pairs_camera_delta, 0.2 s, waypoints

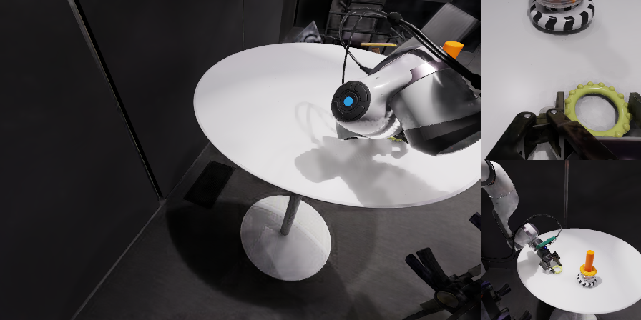R 428 -84 633, 71 3 70, 54 61 -58, 65. Camera 415, 1 -69 -73

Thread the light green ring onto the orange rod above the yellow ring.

position x=+8 y=-43 z=-35 rotation rx=+0.0 ry=+0.1 rz=+0.1 grip=-22
